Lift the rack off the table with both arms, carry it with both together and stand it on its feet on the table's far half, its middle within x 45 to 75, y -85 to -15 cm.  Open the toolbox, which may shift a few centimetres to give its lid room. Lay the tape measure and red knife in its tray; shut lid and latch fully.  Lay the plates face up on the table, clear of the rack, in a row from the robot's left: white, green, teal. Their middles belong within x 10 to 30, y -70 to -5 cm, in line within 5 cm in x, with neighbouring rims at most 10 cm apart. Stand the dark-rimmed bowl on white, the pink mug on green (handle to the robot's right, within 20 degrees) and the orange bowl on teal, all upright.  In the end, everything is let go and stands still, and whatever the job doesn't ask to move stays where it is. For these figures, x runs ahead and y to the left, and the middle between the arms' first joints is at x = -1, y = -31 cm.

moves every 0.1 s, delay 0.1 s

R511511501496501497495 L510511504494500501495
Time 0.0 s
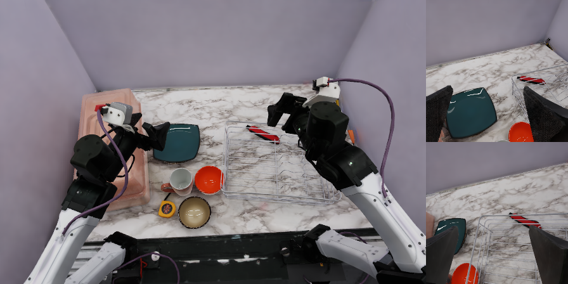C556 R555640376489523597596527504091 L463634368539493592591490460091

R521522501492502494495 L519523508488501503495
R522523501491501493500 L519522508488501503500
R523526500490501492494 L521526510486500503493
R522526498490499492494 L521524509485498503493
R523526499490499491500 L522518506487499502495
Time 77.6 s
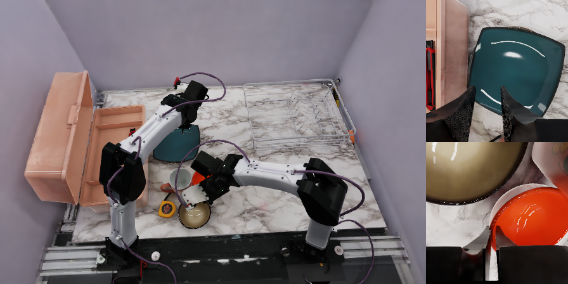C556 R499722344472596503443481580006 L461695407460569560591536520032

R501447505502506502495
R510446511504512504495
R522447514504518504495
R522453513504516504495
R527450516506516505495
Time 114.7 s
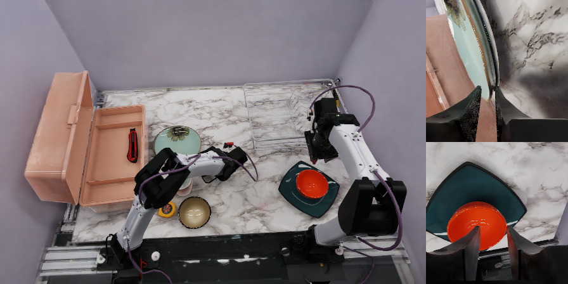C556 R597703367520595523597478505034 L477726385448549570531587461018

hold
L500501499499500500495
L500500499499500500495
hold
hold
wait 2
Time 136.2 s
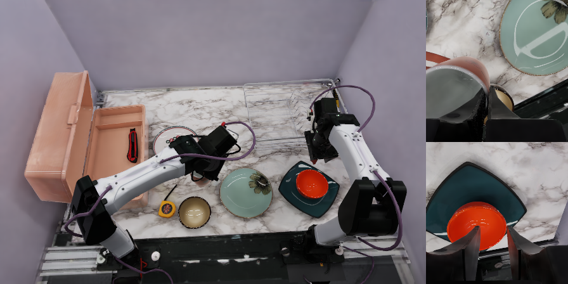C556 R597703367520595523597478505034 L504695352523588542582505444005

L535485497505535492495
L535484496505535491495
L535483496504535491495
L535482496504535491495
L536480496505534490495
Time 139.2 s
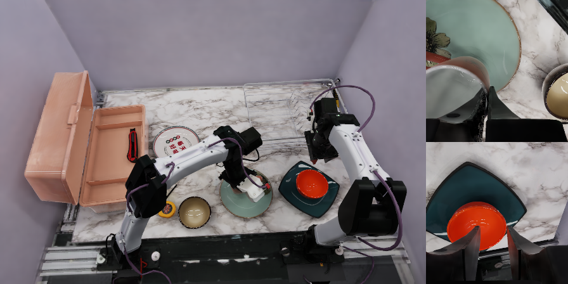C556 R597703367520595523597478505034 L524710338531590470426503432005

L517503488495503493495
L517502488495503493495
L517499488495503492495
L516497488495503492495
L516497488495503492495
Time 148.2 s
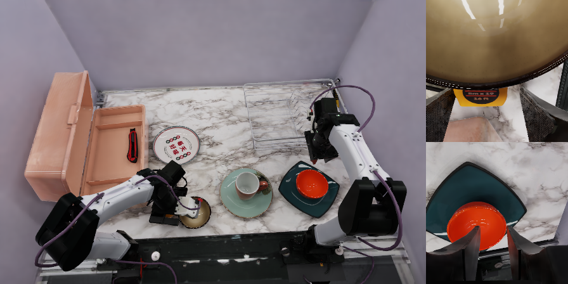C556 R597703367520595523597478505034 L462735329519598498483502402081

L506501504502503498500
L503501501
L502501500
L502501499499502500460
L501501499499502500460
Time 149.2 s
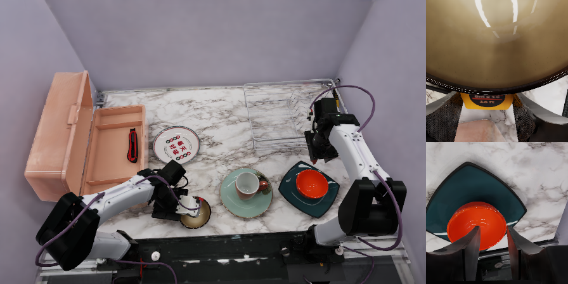C556 R597703367520595523597478505034 L463735331521598500481504402059

L498471499
L497459501498497497490
L498449506499493493490
L500457510497486488490
L500468512494482486490
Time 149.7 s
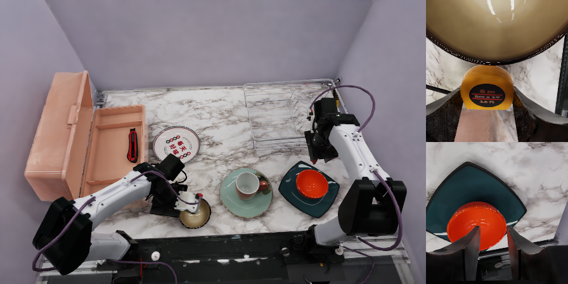C556 R597703367520595523597478505034 L463725333524597500484504401059

L503477521493480486490
L508478531493480487490
L510481526496485490490
L508478530498487493490
L504476531500488495490
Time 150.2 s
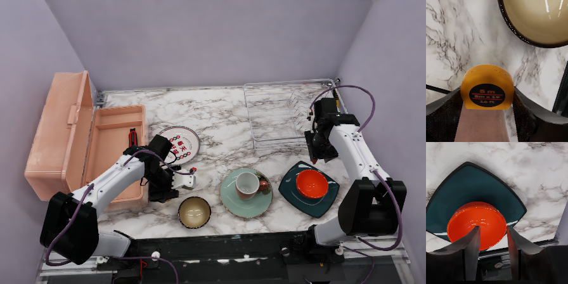C556 R597703367520595523597478505034 L464720342534594499502498400059

L502476531501489496490
L495472537503488499490
L490467538503488502490
L482460545505488506490
L474456549507487510490
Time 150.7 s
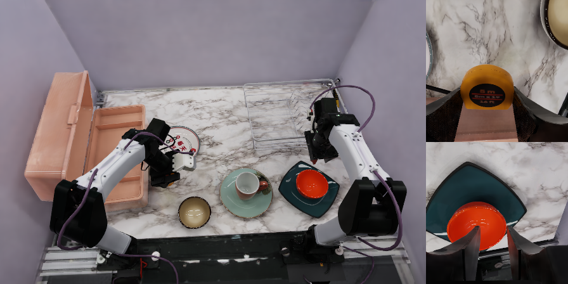C556 R597703367520595523597478505034 L464711358535594506512502401059

L462457543507488513490
L454459538506488515490
L448466528505489514490
L446471520504491513490
L454478510502494511490
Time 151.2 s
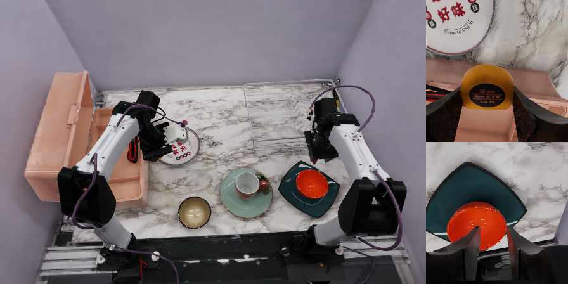C556 R597703367520595523597478505034 L450699374521596517523512403059

L454483506502495509490
L452486504502495508490
L457488502502495507490
L454490500501494507490
L454492499500495506490
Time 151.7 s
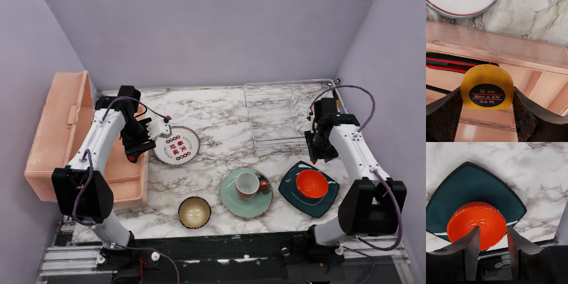C556 R597703367520595523597478505034 L435697375512598517527513405059

L460493499500495505490
L456499497499494505490
L457504494497493505490
L464504494497494504490
L469516493495493504490
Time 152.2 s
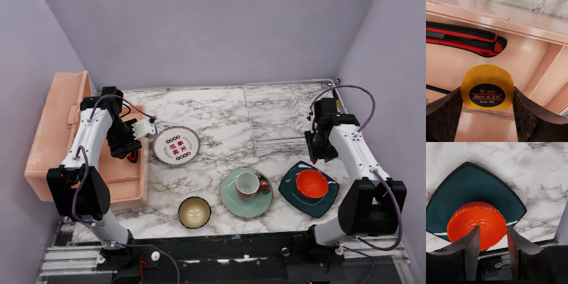C556 R597703367520595523597478505034 L421699375508599515532511406059

L478523492494494503490
L483523493495495503490
L486520497498495503490
L487515501501496503490
L489513501502496503490
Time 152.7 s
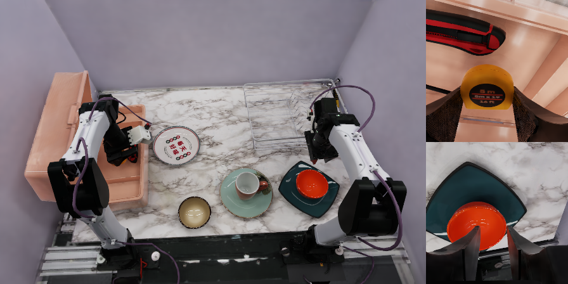C556 R597703367520595523597478505034 L418709372507599507535504406059

L490508501502496503490
L490507501502496503490
L490505501502496503490
L490507500502496502490
L491507500501496502490
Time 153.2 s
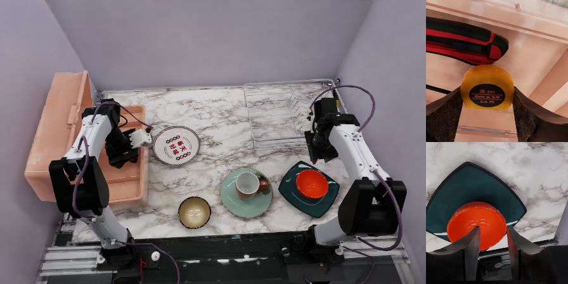C556 R597703367520595523597478505034 L417713372507599508535505406059

L491507500501496502490
L491505500501497502490
L491503500501496502490
L492500499501496502490
L492499499501496502490
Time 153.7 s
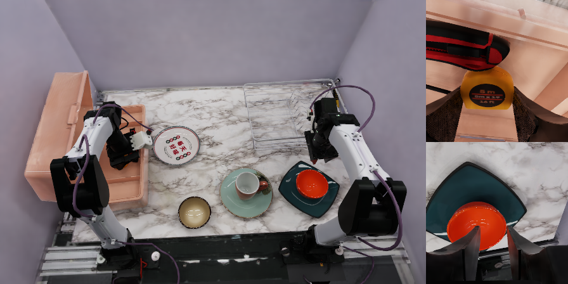C556 R597703367520595523597478505034 L417716373507599508535505406059

L492498498501496502490
L492498498501496502490
L492497498501496502490
L492496498501497502490
L494496498501497502490
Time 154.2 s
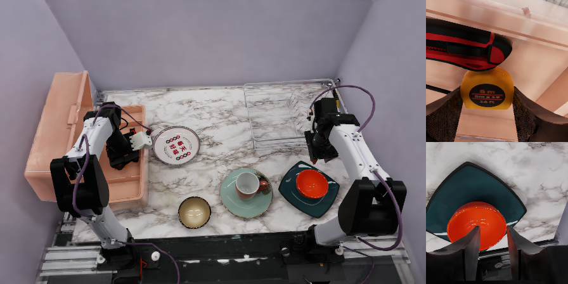C556 R597703367520595523597478505034 L416716373506599509536506407059

L497496499
L499497499
L500496500
L500496500
L501496501
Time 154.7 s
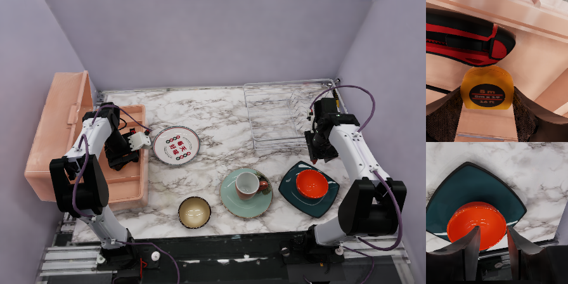C556 R597703367520595523597478505034 L415717372504600508538506408059

L501496501
L500498501
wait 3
L500502500
L500504500
L501504500
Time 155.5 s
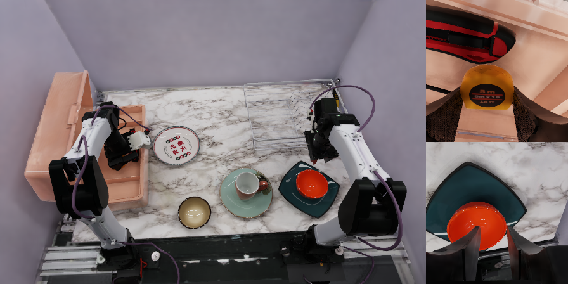C556 R597703367520595523597478505034 L415716372504599510538507408059

L501503500
L500502500500501499514
L500502500500501499514
L501502500499501499514
hold
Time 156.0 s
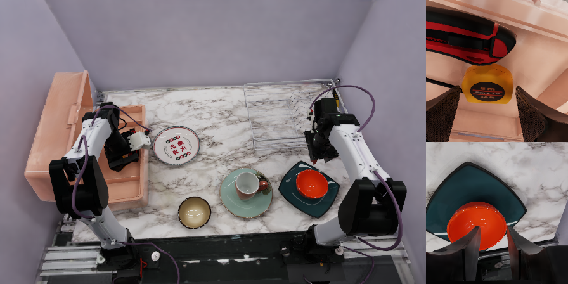C556 R597703367520595523597478505034 L415716372504599510538507408072

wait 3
L501489500503500500500
L502477500506500500500
L506462500503500500500
L509451500500500499500
L522454497500500498494
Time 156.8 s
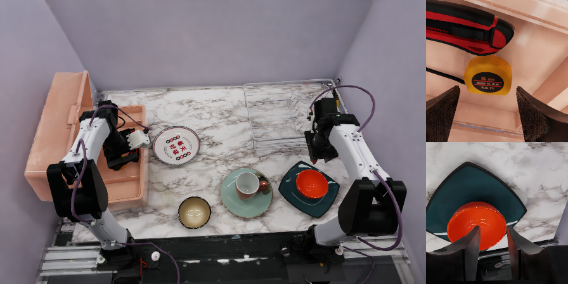C556 R597703367520595523597478505034 L415708373504599514538512408072

L533466488499499497494
L535485481496499497495
L539491480497498496500
L540496480499497496500
L540500481500497496500
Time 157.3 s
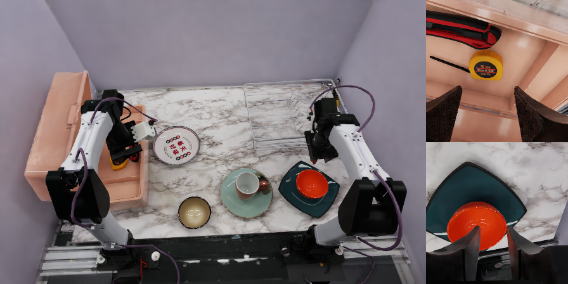C556 R597703367520595523597478505034 L425699371505599515537512408067

L544505479499498495493
L544507482499497495493
L545509483499497494495
L537507487499497494500
L536508485498497493495
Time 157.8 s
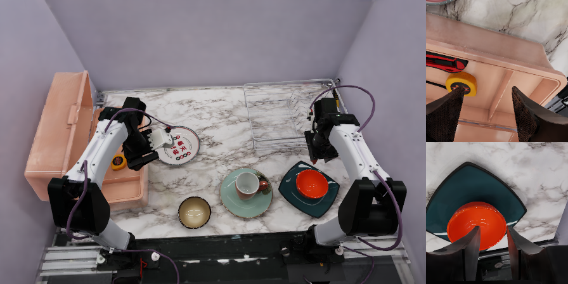C556 R597703367520595523597478505034 L441702363510599512535508407061

L538508483497498491495
L544511479496499490500
L537509483496499491500
L537508483496499491500
L538508481495499491500
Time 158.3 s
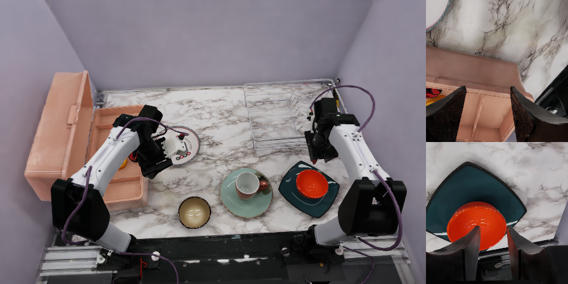C556 R597703367520595523597478505034 L453705357517598507536501407057

L535507482496499492500
L539506480496499492495
L540505480496499493495
L536504483497499494500
L538506481496499494495
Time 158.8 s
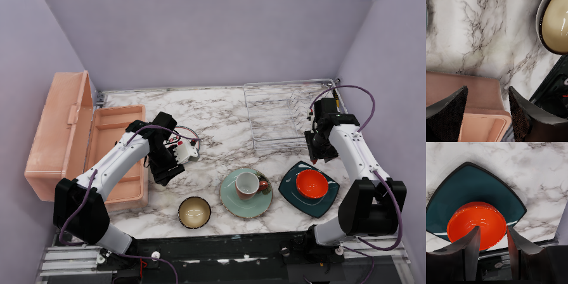C556 R597703367520595523597478505034 L466707350524597502533494406052

L536508482495498495495
L536509481495498496500
L533509483495498496500
L525509487496497497500
L520512490495497498494
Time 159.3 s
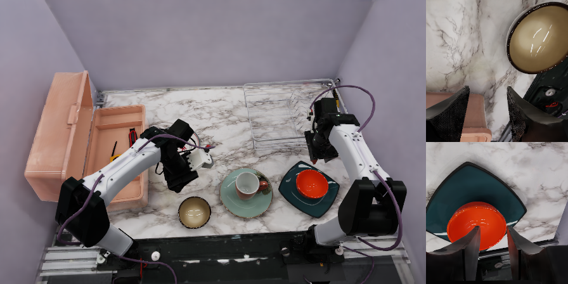C556 R597703367520595523597478505034 L477708344527596499532490406048

L517514491495498498494
L517515491495499498495
L515515491495500499500
L515513492495500499500
L514513493495500499500
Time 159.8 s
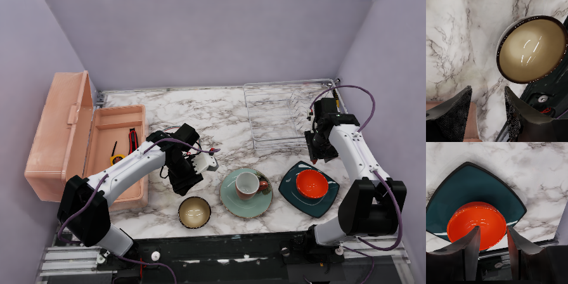C556 R597703367520595523597478505034 L480711342529596497533487406042

L514513493495500499500
L513513493496500499500
L511511493496500499500
L509509494497500499500
L507507495497500499500
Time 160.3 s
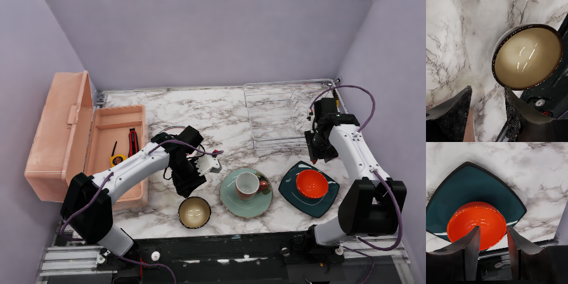C556 R597703367520595523597478505034 L482713341529595495533485407042

L507507496497500500500
L506507495497500500500
L506507495497500500500
L505506496
L504504498
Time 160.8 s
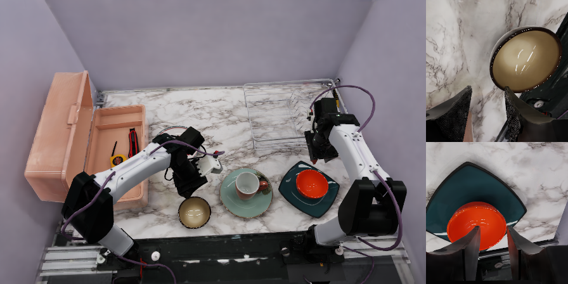C556 R597703367520595523597478505034 L484714340529595494533484407042

L502501499
hold
hold
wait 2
L501512498
L502525495
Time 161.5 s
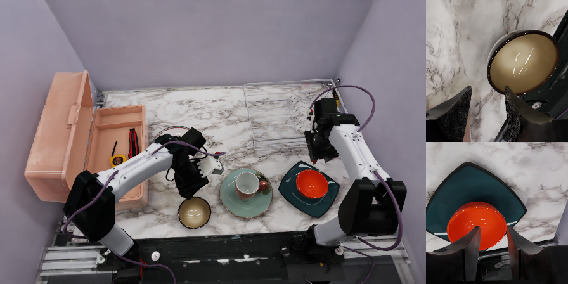C556 R597703367520595523597478505034 L484715340530595493533483407042

L503535493
L504536495
L506523502
L506512506502500498500
L506503508503500498500
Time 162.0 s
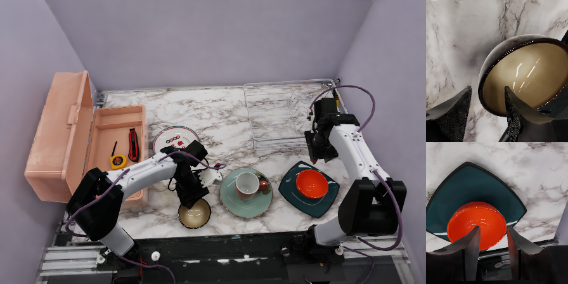C556 R597703367520595523597478505034 L484726336529595491533481407042

L503500506
L502500504
L501500503
L500500502501500500460
L500499502500500500460
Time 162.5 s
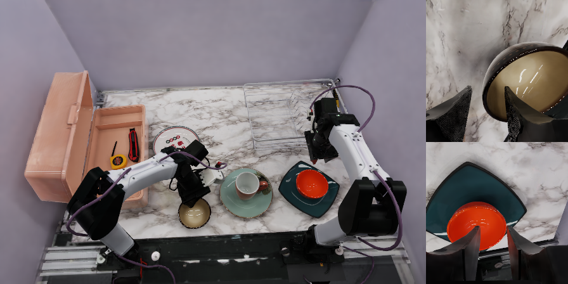C556 R597703367520595523597478505034 L485727337530595492532482407028

L500499501500500500473
L499499501500500500494
L499498501500500500494
L499499501500500500494
R485501503502494498500 L499485502
R470502506504488495500 L499472502
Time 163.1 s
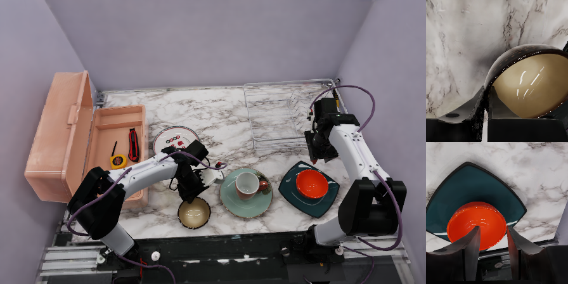C556 R597703367520595523597478505034 L485727337530595492532482407006

R471503506504488495500 L500470502
R465503506506486494500 L498461503502498499494
R468500508508488493500 L494456502502495499494
R470499508509489493500 L492455501502494499494
R464499509510487493500 L486456510503491498494
